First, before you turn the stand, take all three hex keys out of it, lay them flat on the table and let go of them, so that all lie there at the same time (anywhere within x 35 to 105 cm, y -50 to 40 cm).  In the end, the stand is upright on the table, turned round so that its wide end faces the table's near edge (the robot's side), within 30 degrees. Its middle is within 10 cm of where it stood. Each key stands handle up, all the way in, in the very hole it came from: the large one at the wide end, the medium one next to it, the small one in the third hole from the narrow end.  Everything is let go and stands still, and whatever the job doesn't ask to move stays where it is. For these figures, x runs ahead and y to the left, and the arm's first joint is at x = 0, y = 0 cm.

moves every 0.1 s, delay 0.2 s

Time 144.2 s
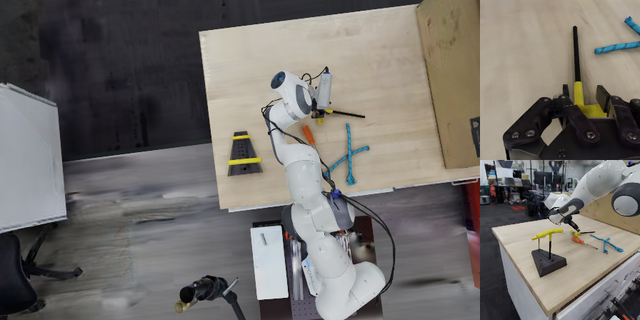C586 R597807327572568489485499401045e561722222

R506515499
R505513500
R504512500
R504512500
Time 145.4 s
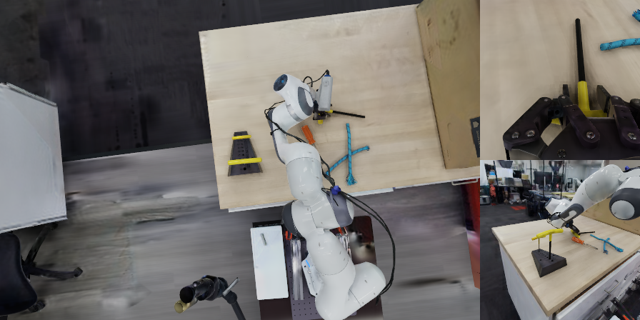C586 R601815327573568488486498401045e561725223

R499500496
R499500496
R498500496
R498500496
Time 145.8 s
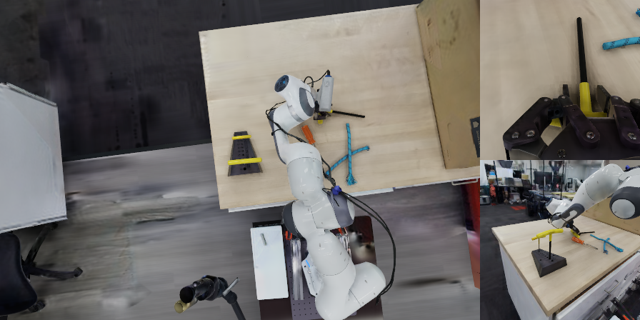C586 R601815327572569489486499401045e562725223

R498500497
R498500498
hold
hold
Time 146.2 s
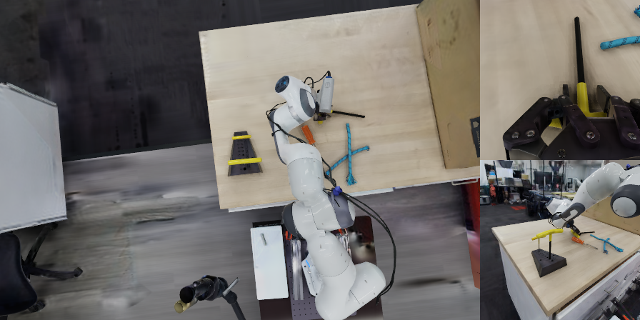C586 R601815326571569489485500401045e561724223

hold
hold
R500500501500500499460
R500500501500500499460
R500500501500500499460
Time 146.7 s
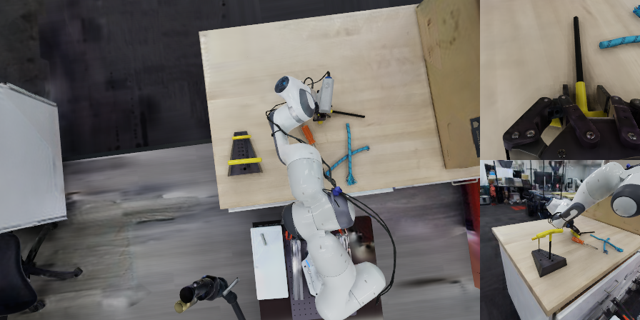C586 R601815326571569489485500401043e561723222

R501501501500501500469
R501501501500501500480
R501501501500500500486
R501501501500500500486
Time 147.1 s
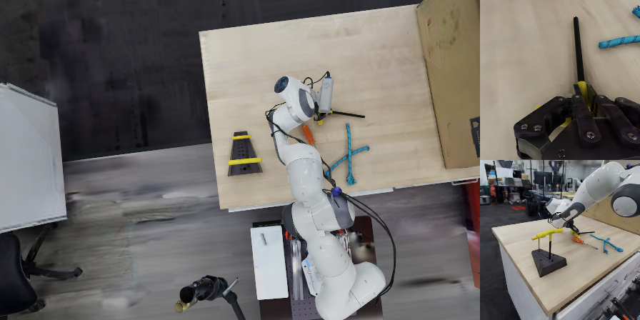C586 R600815326572569489485500401015e561723222

R501501501500500500486
R501501501
R501501501
R501501501
R501501501
R501501501
R501501501
R499489499
R497478497
R484464486
R472451473
R459442459
R466451462
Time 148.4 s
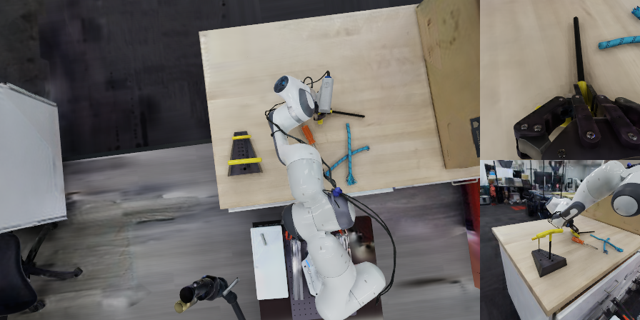C586 R599813326571569489485500401014e561721221

R465452456
R472458457499505503490
R474461457501509508490
R480467465501510509490
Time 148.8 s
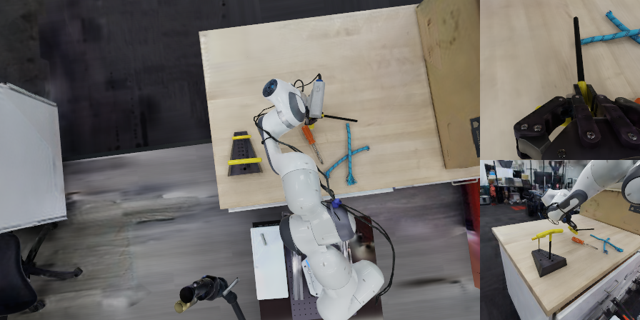C586 R586802317570571489484500401014e557711214

R477469464502512514490
R472470463503515517490
R477475468502511514490
R474474466503512515490
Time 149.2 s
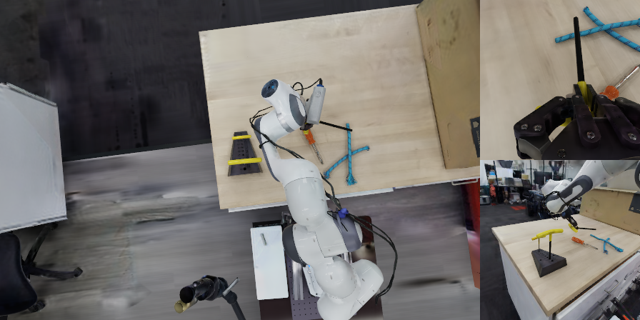C586 R579794310562577485475501403014e559703208

R471473464504514516490
R476478468503511513490
R473475466505512514490
R470474464506513516490
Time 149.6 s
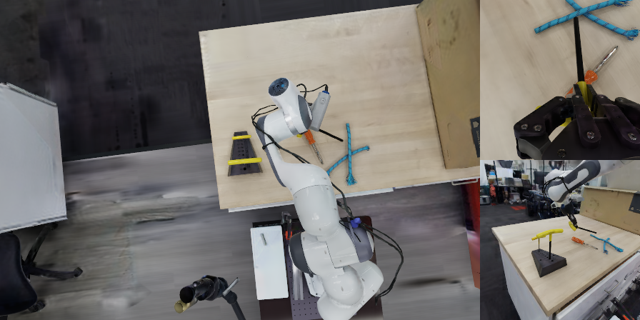C586 R572789304548586481462501407014e563696204

R475479470505510513490
R472477468507511514490
R469476467509513516490
R474481472507510513490
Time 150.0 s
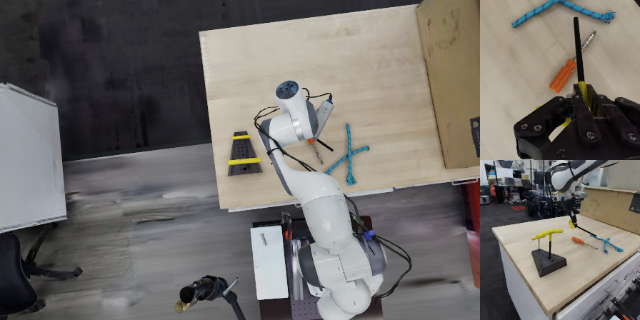C586 R565784297535592481451501413014e567688197

R472478468508511514490
R470477467510512515490
R475481471508509513490
R472479468510510514490
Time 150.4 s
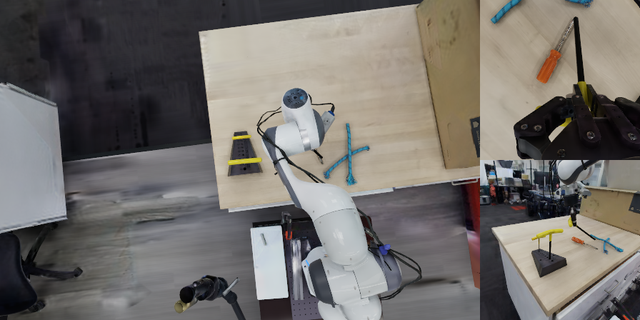C586 R558779292522596485440501420014e573681190

R469477466511512515490
R475481471509510512490
R472479467510511513490
R470478467512512514490
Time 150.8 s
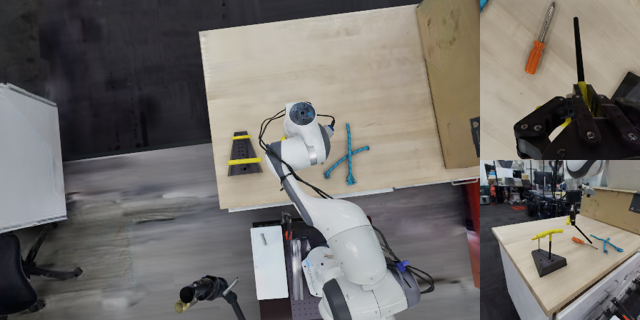C586 R550775286510599494431502428014e580675180

R477482472510509511490
R476480469511510511490
R475478469514512510490
R481482474512509508490
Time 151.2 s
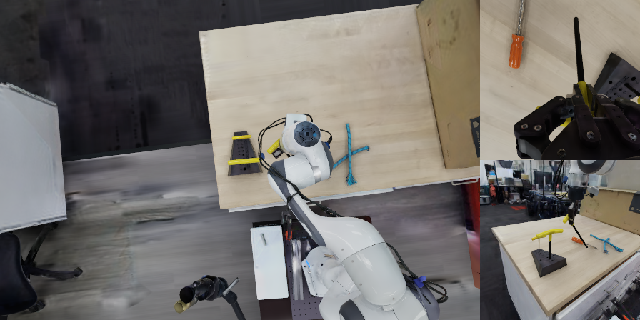C586 R541771280497600503422500438014e589671171

R477480471513509508490
R475479470515511509490
R481482476512508507490
R479481474513509507490
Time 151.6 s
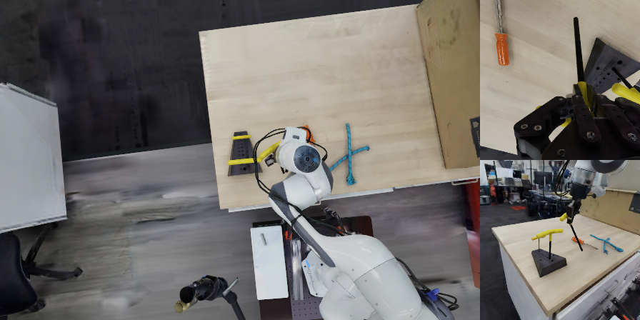C586 R533766274490598516415500448014e597670163

R477480475516511507490
R484483481513509505490
R480483478514510505490
R478481479516512505490
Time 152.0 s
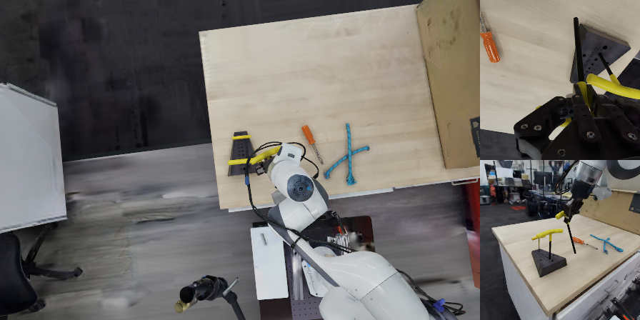C586 R525762268486594530409499458014e602669156

R484484485514509504490
R480485484515510504490
R480485487516511503490
R483486490514510503490
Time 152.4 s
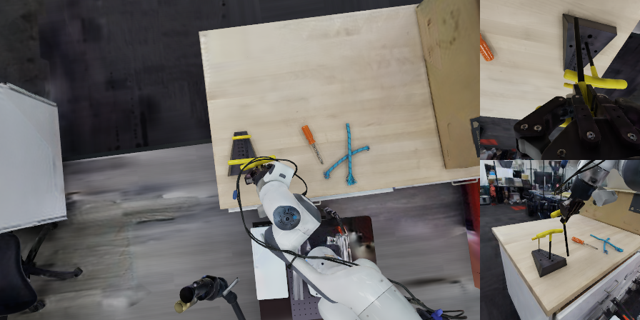C586 R516759262485589543405499469014e603670150

R483491496514509502490
R486494503513508502490
R488497508513508501490
R489499510510506501490
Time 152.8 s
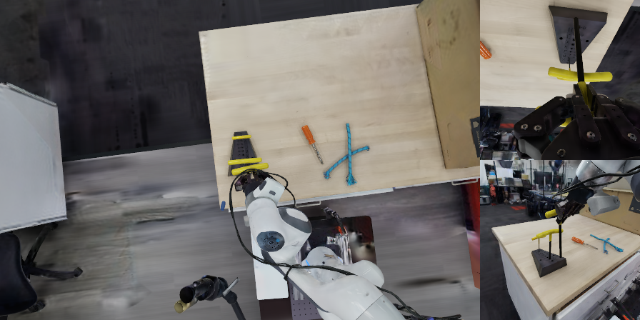C586 R509757258488582556402499480014e600670147

R492501511507504500490
R495501512506503500490
R497499514506502500490
R497496513505501500490
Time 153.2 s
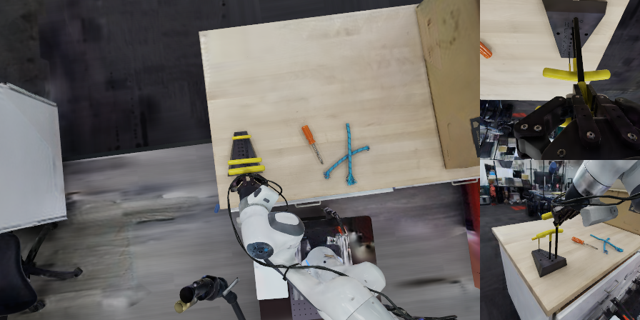C586 R506759258491577563401499487014e596670146

R497497511504500499490
R497497510503499499490
R496498509503499499490
R497496509503499499490
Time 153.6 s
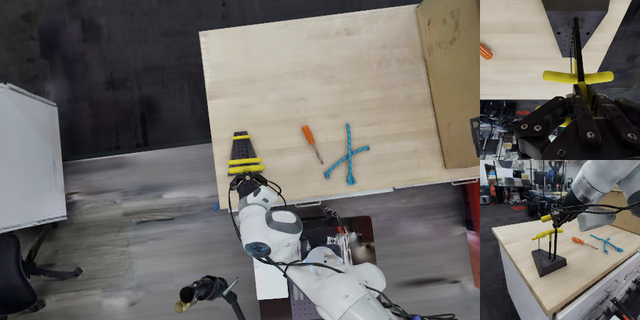C586 R506762259492576565401499489014e594669148

R497494509503499499490
R497492509503498499490
R497491509503498499490
R498490509503498499490
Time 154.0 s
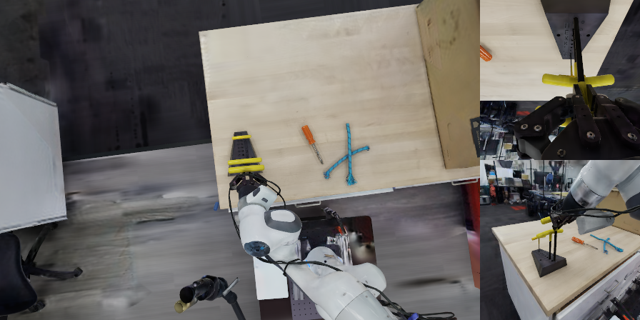C586 R506763259492576565401499489014e594669148

R498490508503499499490
R498492507
R498495505
R499498502
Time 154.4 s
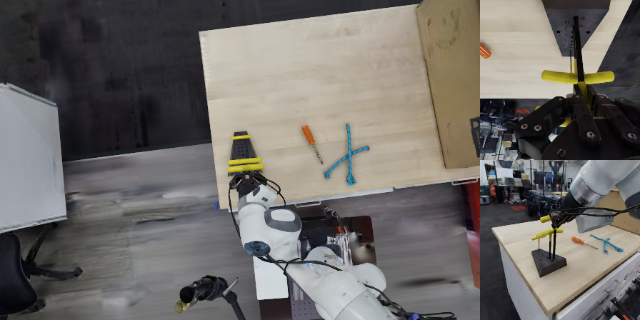C586 R506762260492575566401499489014e593669149

hold
hold
hold
hold
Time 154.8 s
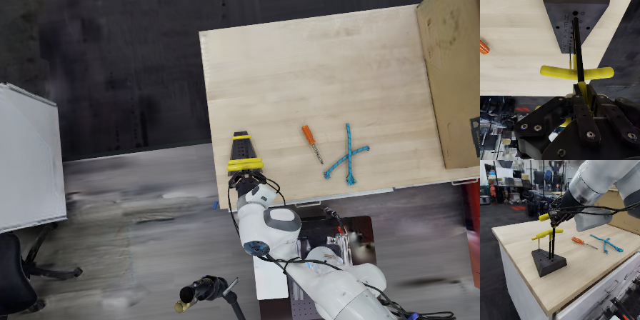C586 R505761261492574566401500488014e593669149

hold
R502503500
R502506499
R502508499
R501510498
R501509498
R501509498
R501506498
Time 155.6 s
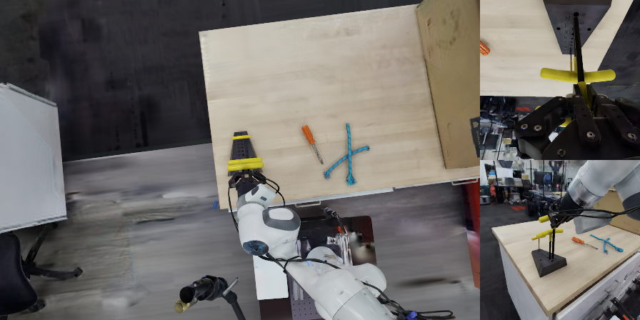C586 R505763261493574567401500488014e592669150

R501504498
R501502498
R500502498
R500502498
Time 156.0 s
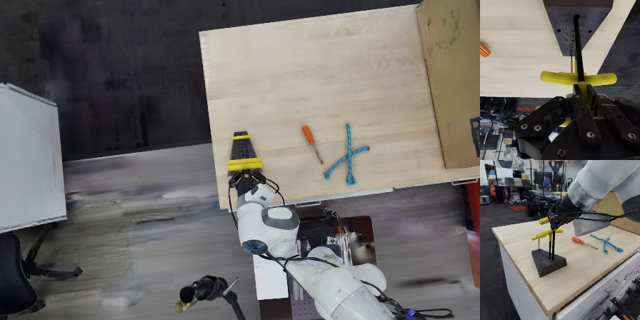C586 R505764262493574567401501489014e592669151

R500502498
R501502498
R501502498
R501501498
R501500498
hold
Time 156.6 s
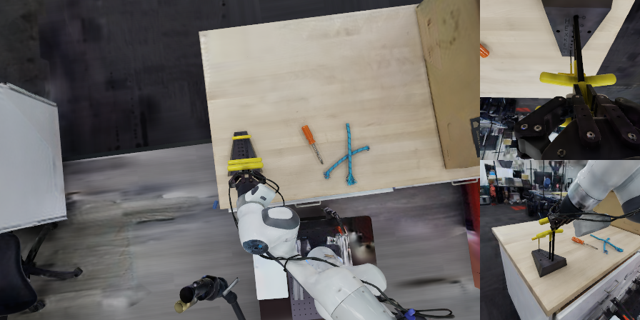C586 R505765261492574566401500488014e592669151

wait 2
R501500499
hold
R501502500
R501504500
R500505500
R500507500
